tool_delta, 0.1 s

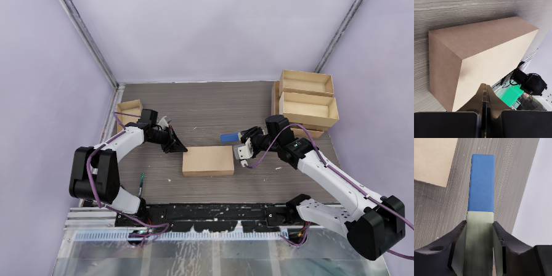R 128 686 389, -70 59 39, -27 -74 62, 31. L -118 762 378, 71 68 16, 64 -72 27, 0. Camera 856, -2 87 49, 100 3 0

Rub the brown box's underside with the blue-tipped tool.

R487510542505527545469 L487478484506503479500
